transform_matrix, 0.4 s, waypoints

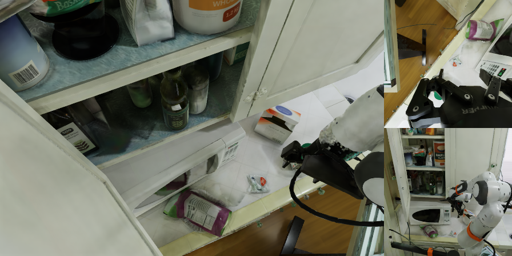R 379 -103 297, 9 18 -98, 99 4 10, 88. Camera 538 224 1006, 22 -38 -90, -87 -49 0
matrix: -0.058 0.995 0.086 0.379 0.983 0.042 0.177 -0.103 0.172 0.095 -0.980 0.297; gripper: 0.088

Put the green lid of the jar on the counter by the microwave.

matrix: 0.537 0.843 -0.025 0.368 0.844 -0.535 0.041 -0.206 0.021 -0.044 -0.999 0.208
